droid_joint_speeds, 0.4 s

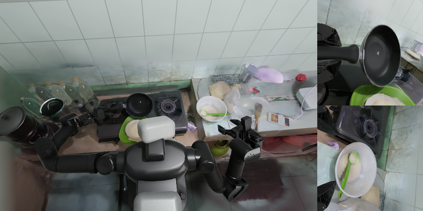R joints 23 -24 -72 -151 5 75 97, 264 -456 400, 76 28 -59, 34 -94 -1, 92. L joints 62 91 37 -96 6 -39 -5, 468 288 318, 58 -74 -35, -54 -2 -84, 27. Camera -180 -3 1395, 51 -3 -86, -5 -100 0

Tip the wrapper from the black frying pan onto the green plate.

[0.00, 0.00, 0.00, 0.00, 0.00, 0.00, 0.00, 0.00, -0.03, 0.04, 0.02, -0.16, 0.35, 0.25, -0.35, 1.00]
